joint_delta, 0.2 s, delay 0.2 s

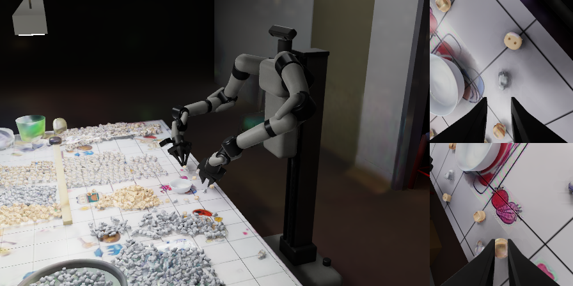R joints -8 43 -18 -110 39 63 -44, 410 -97 44, 2 76 -65, 58 -54 -61, 12. L joints -41 62 -66 -104 -25 -17 -37, 379 141 51, 11 -46 -88, -70 60 -40, 23. Camera 887 1715 825, -31 -89 -34, -95 33 0

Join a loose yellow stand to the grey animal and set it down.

R495499491507487499504488 L492485491498475517475501
